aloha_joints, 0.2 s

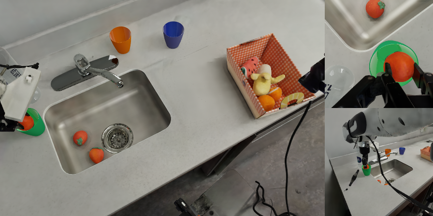R joints 59 64 -68 -88 63 107 -64, 680 132 93, -1 2 -100, -68 73 2, 36. Camera 197 -2 769, 34 -28 -90, -63 -78 0
[1.024, 1.118, -1.195, -1.539, 1.099, 1.873, -1.113, 0.41]

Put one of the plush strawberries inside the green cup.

[1.005, 1.149, -1.181, -1.525, 1.106, 1.898, -1.133, 0.00]
